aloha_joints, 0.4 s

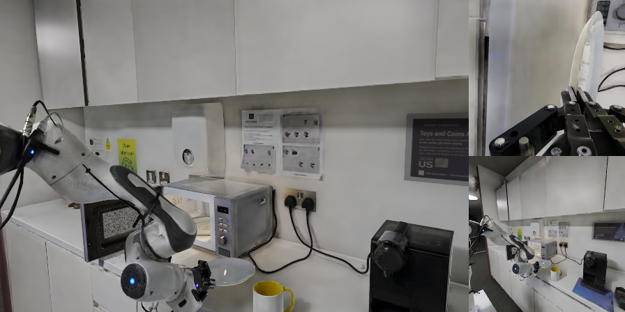R joints -14 1 -10 -143 126 144 -59, 556 -175 63, 87 12 -47, 46 10 88, 5. Camera -122 -770 564, 80 59 -13, 59 -81 -2
[-0.241, 0.019, -0.179, -2.487, 2.191, 2.517, -1.022, 0.06]

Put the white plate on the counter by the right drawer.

[-0.276, 0.170, -0.205, -2.408, 2.188, 2.466, -1.010, 0.00]
